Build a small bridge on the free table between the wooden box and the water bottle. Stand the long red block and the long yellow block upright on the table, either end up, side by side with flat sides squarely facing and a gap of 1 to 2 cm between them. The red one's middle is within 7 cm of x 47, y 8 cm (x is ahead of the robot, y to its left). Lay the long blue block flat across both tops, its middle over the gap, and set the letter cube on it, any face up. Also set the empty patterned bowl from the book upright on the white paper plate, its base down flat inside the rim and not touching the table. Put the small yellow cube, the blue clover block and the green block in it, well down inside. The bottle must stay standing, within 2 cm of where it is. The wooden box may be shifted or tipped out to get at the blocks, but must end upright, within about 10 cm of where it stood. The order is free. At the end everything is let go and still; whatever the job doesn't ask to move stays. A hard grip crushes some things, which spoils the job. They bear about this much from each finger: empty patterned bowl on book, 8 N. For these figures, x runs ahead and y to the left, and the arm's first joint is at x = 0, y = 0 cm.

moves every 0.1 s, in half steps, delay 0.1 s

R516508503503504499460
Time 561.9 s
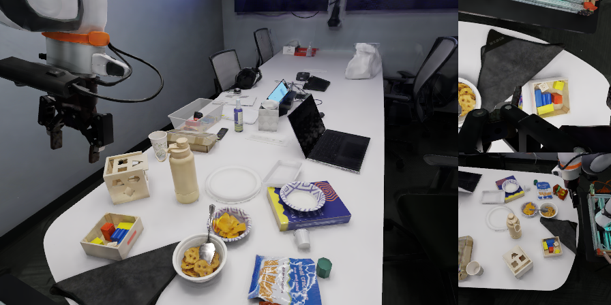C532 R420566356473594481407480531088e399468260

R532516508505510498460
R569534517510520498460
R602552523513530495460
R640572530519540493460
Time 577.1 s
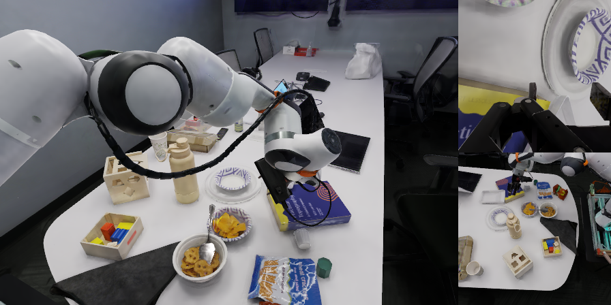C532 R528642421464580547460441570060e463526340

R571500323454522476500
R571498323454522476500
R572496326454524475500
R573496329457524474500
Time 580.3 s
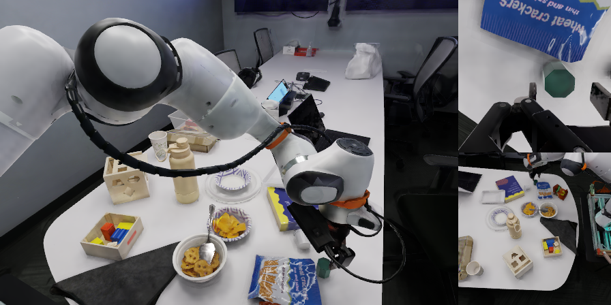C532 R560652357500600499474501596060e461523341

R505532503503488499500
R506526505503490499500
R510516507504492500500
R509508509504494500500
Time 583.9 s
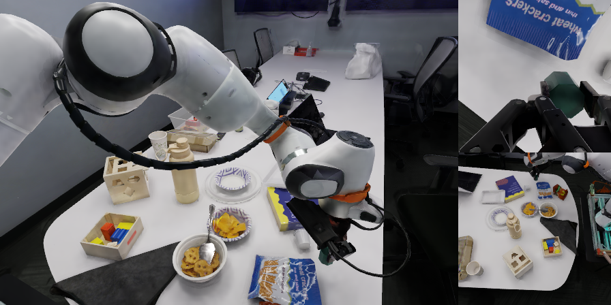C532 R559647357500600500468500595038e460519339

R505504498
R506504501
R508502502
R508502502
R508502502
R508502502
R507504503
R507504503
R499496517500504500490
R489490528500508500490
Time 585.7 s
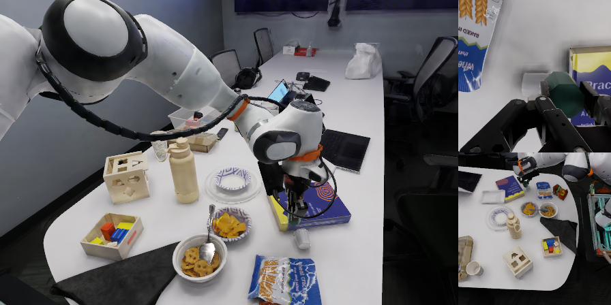C532 R541641390501600501497499600038e446516349

R386496637498558504490
R392496642497558501490
R399498647497558501490
R403504651496556500490
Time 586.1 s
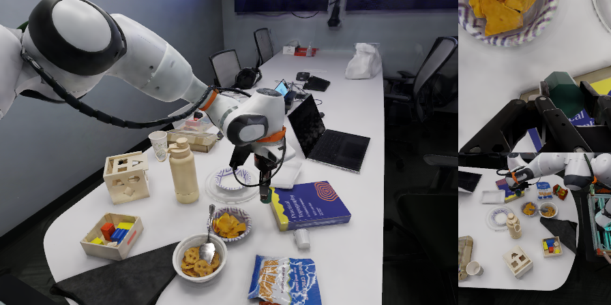C532 R520639415500600502527498596038e434517356

R406510650496556500490
R411514650496554500490
R421522637495550497490
R429528626495546497490
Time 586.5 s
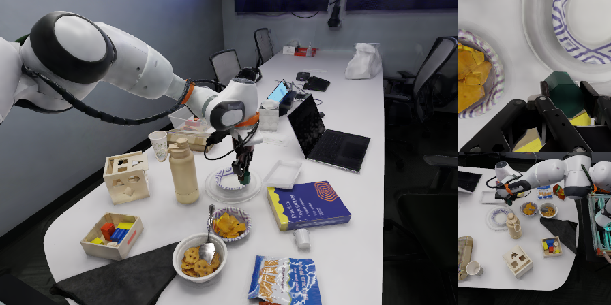C532 R505639438499600502550499587038e428524360

R451550592495536497490
R471570564495526497490
R490572535496518498490
R501566518496512500490
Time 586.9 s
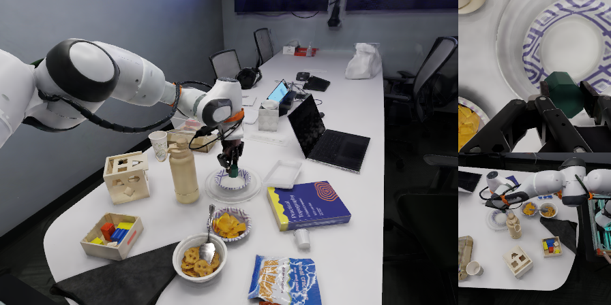C532 R497643449500600501561499580038e426532363

R504544511497508501490
R504524511499508502490
R499510511501506503490
R496504509501506503490
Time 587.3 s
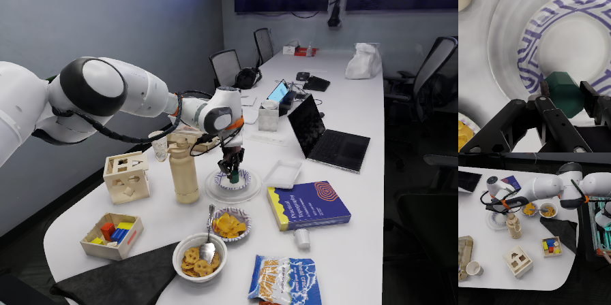C532 R499650450502600500562499579038e428539363

R492504507500506504490
R491504505500506504490
R494506504501506503490
R496506505
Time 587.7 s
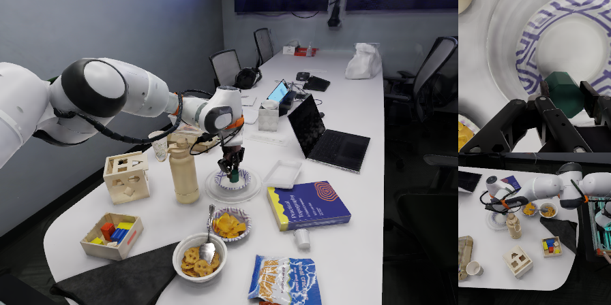C532 R498650450501600500563500577038e428540363

R497506503
R497504503
hold
hold
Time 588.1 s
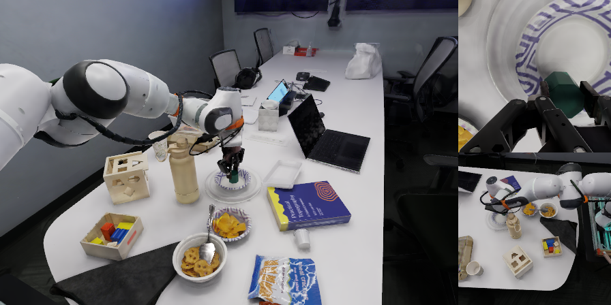C532 R498651451500600500564500577038e429540363

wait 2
R498512504
R497526505
R497542505
R500554504
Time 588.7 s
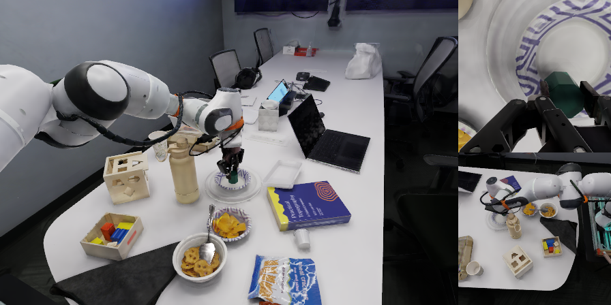C532 R497653451499600500564501577038e429542363

R505554504
R506548505
R507530508502500496514
R508516510502500496512
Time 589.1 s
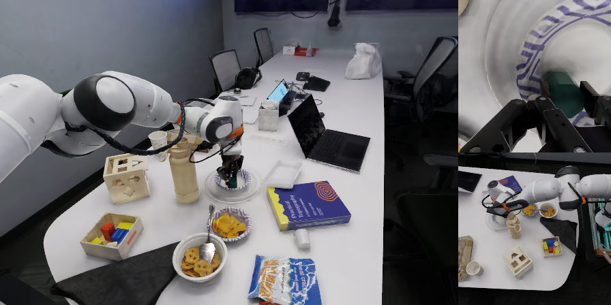C532 R496660450499600498564502577038e431547363

R508506512503500497512
R507500510503498497506
R506500507
R505502504
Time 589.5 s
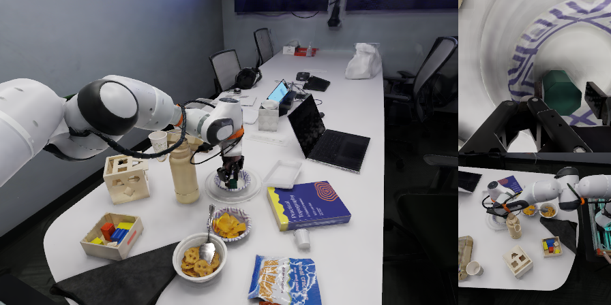C532 R497660451499600499564501577050e431548362

R505504504
R505504504
R504504502
hold
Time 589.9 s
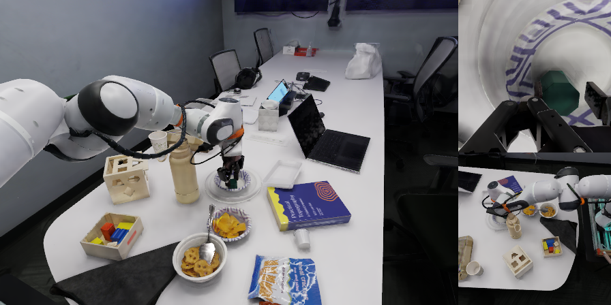C532 R497660451500600500564500577050e431549362

hold
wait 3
R500480500
R498462499
R498426495
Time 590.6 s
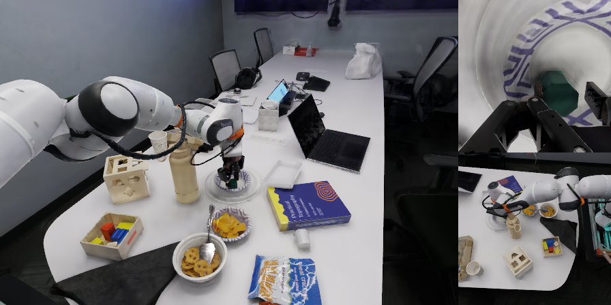C532 R497660452500600500564500577050e431547362

R496394489
R484378453
R467376414493496501500
R438386363492492503500
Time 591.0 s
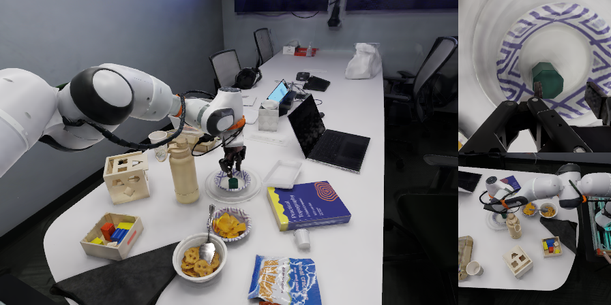C532 R500647453501600503563497577050e428537362

R414396328492490503500
R371424303491488505500
R336462268485488509500
R310512240480490510500
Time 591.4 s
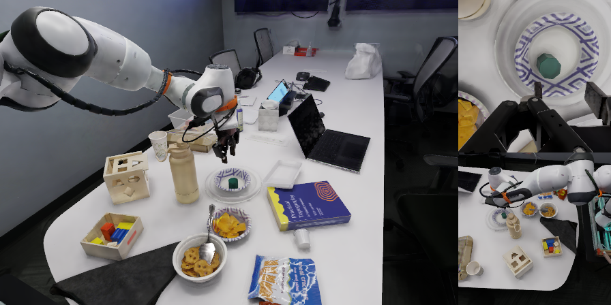C532 R493628449505599509556490582050e418517360

R298546223476490509500
R292556221476488509500
R295550233477486507500
R302524265484484506500
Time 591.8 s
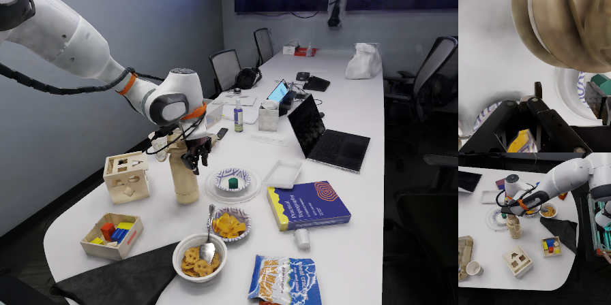C532 R463632422502600503550496587050e401496348

R308494310493482506500
R308480343497480505500
R310478357499482506500
R309490380500484504500
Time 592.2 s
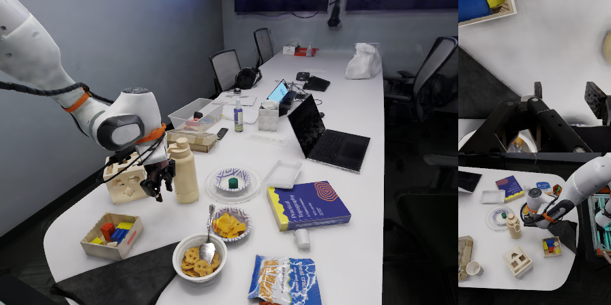C532 R436634401502600500540499592050e392485337

R307504402498486504500
R320516428498488504500
R338524449499490502500
R380536464
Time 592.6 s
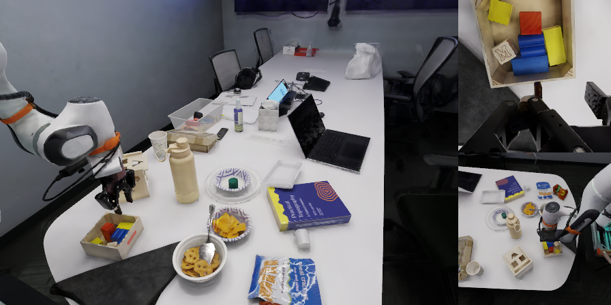C532 R407636392500600500530500595050e386480328

R413546473500500500500
R460550477
R489552482
R508538488
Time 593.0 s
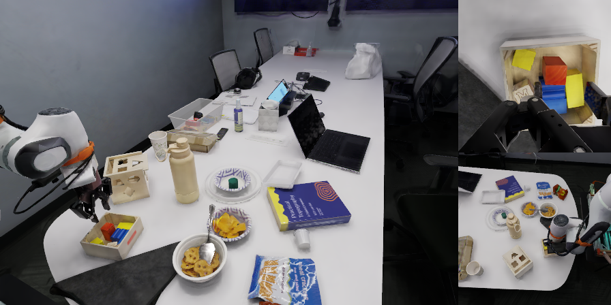C532 R394642390500600501529499596050e381482329

R514524493
R513512495
R509504495
R505502494
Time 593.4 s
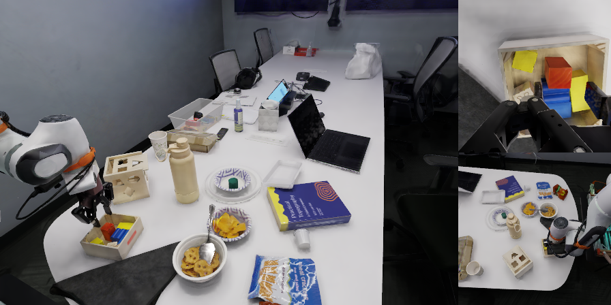C532 R396645390501600501530499595050e380484332

R503502493
R502502492
R502502492
R501502494
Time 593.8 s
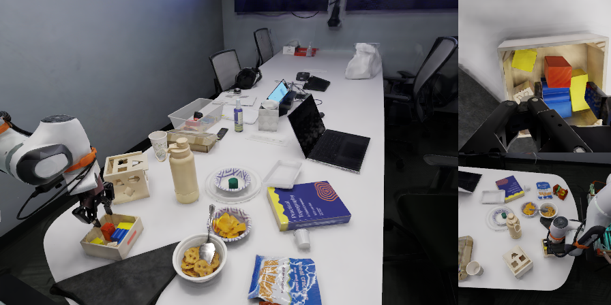C532 R396645390500600501530499595050e380484332

R501500494
R501500494
R500500496
R500498496
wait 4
R497512503500498500500
R494528508
R495538511500496500500
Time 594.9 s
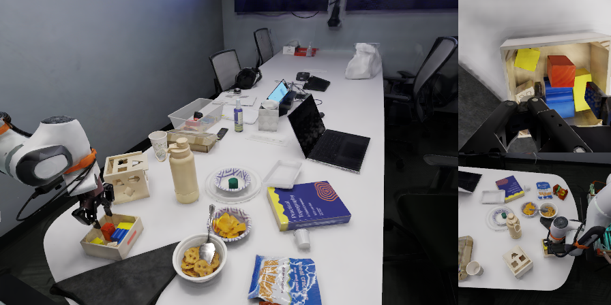C532 R396646389500600500530500595050e380485332

R499544517
R502538519
R502528519
R502518519
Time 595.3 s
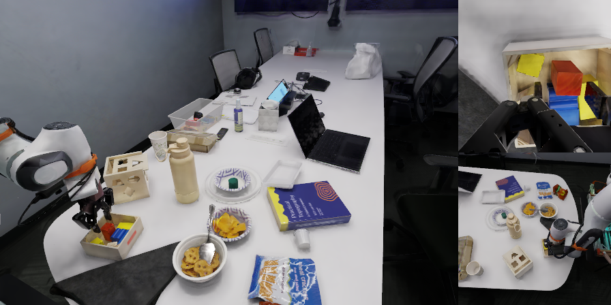C532 R395650388500600499529501596050e380487335

R501512518
R501508518
R501508516
R500520513
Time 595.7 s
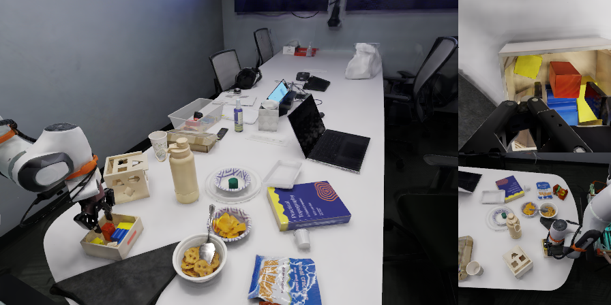C532 R395651389500600500529500596050e380489337

R501532507
R502538505
R503540503
R503528503498500499460
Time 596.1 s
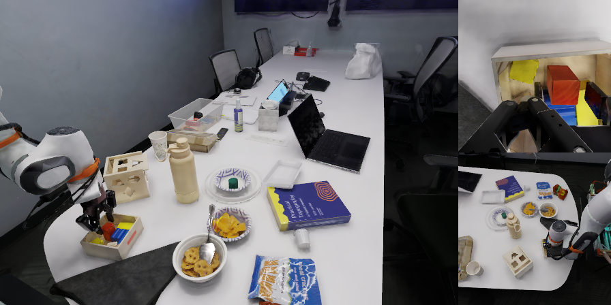C532 R395655390500600500529500596050e380491340

R503518503500500500460
R500508504500500500460
R498502504500500500463
R498498504500500500471
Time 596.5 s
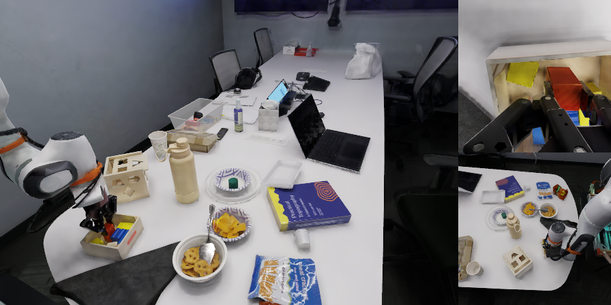C532 R395657390500600500529500596030e380494342

R499500502500500500471
R497488492500500500471
R495476482
R493448481
R491422481
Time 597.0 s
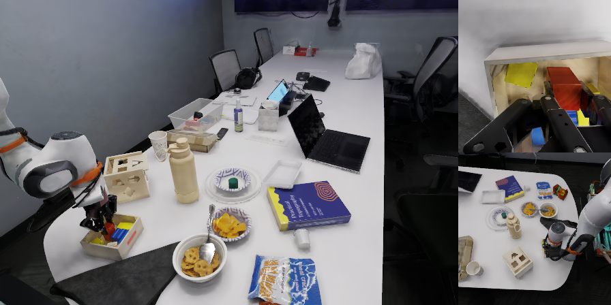C532 R395657391500600500529500596030e380493341

R488404479
R481396474
R481410469496502505490
R484428464494502504490
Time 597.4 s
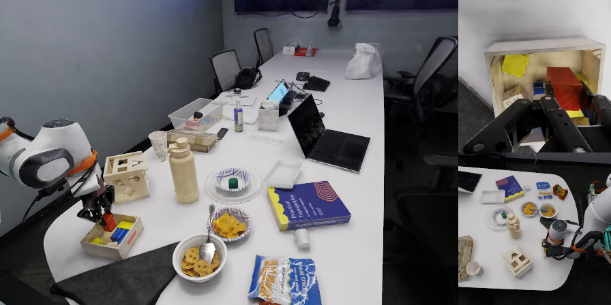C532 R395645393502600503527497596030e379487334

R488452464494504504490
R490470465494504504490
R491482467494504504490
R494488471492504503490
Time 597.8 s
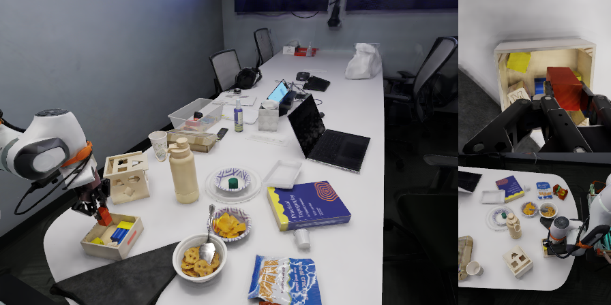C532 R395641392501600503527497596030e380482329

R493488472493504501490
R492488474495502502490
R492488479
R492490483
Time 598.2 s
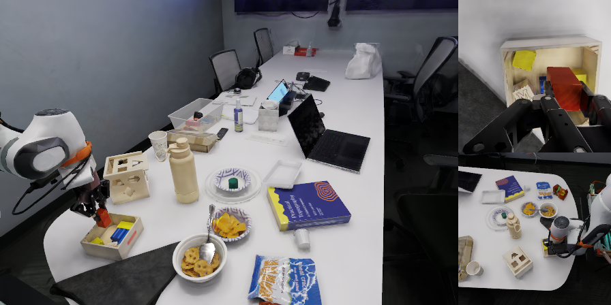C532 R394641390501600501528499596030e380482328

R495492491
R499496497
hold
R503502503
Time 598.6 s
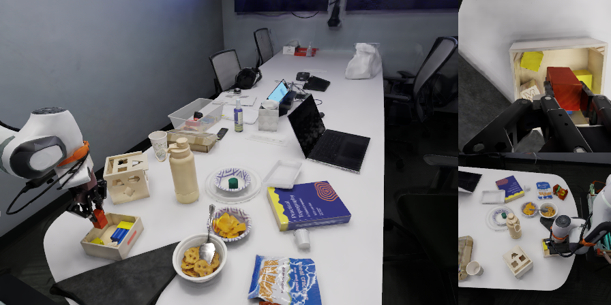C532 R393639388500600500528500596030e381480326

R503504503
R503504503
R503504503
R503504503
R503504503
R503504503
R503504503
R517498506
R534492507500496500490
R569478512500490500490
R597466514499484502490
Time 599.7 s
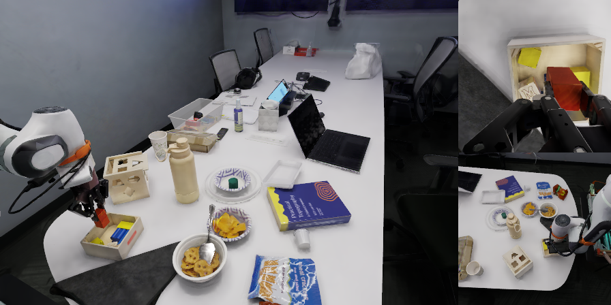C532 R397638389501600500527499596029e383480326

R633458517498478504490
R653454522499472506490
R666474526501470507490
R669496530501468507490
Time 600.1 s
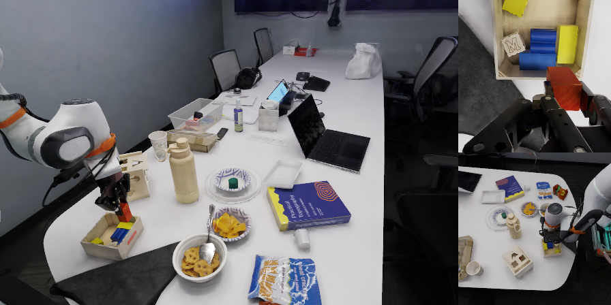C532 R420634391502600500517500599029e391479328

R655526528501470507490
R639552529500472504490
R593586528499478502490
R557610524499484502490
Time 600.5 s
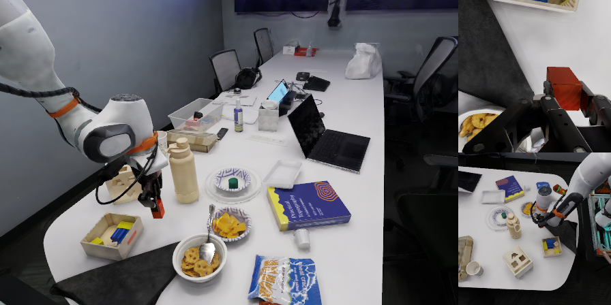C532 R444637393500600500504500600029e402482335

R523620522499490502490
R508618521501494498490
R505594518
R504572515503496497490
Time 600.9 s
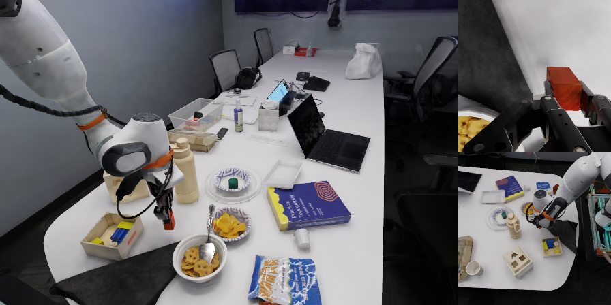C532 R446652393499600498501502600029e406492345

R506542516505498498490
R508522517507498499490
R508508517507498499490
R506504516507498499490
